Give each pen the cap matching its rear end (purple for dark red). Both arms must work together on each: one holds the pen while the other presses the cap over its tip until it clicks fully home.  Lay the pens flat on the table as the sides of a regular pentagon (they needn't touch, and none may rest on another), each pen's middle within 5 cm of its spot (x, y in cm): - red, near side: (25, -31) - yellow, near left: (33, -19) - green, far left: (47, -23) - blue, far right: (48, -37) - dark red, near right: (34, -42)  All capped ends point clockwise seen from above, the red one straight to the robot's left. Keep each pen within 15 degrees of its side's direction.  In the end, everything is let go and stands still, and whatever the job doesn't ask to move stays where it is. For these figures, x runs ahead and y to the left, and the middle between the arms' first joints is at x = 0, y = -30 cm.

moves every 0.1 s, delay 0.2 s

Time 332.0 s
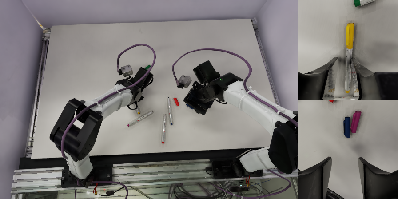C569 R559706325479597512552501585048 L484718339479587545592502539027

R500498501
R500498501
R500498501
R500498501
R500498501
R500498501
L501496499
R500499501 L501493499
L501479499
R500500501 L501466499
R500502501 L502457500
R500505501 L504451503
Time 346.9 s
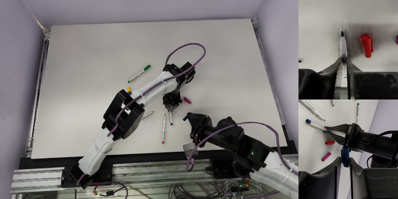C569 R542688308426549546466414538013 L529720326500600499600500506009

L499465500
L496456498500502499492
L496451495498504496492
R497501502 L480460483494512489492
R494502504 L467461476491519480492
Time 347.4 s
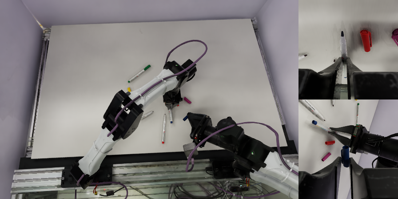C569 R542688308426549546466414538013 L528715327498600500600502506009

R478506514500498500490 L453462468488527469492
R462508524501496501490 L453462471488532459492
R442508536502493503490 L457467472489537452492
R428500545506491507490 L460471468489541450492
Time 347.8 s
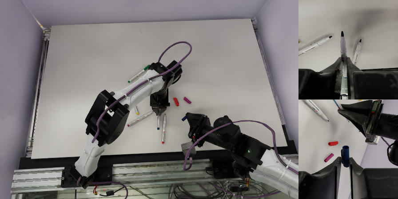C569 R539695310429556543461418542013 L509709316509599487599490491009

R418482549510489513490 L463474466489542450492
R414471549513489516490 L464473465489542450492
R427466535513490516490 L476474472491535457492
R441469519511491513490 L487473477492528464492
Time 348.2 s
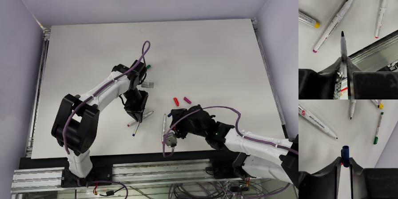C569 R523707321431562537455423545013 L491706307536588469582454465009

R458473503509492510490 L504475487495519473492
R468477496507494507490 L515479495495512480492
R475480497506496506490 L519482500495506485492
R481481500505497505490 L520485504495502488492
